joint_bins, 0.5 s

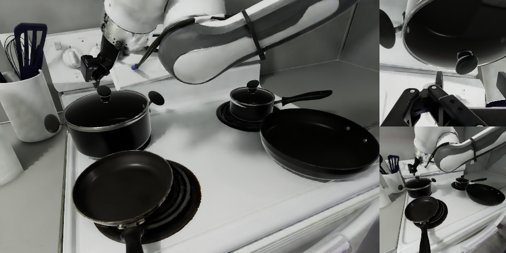R joints 16 41 27 -73 -56 144 56, 744 475 199, 67 15 -73, -19 98 2, 71. Camera 182 568 398, 75 -40 -53, -49 -87 -2

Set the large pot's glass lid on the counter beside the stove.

129 128 127 128 126 127 130 205
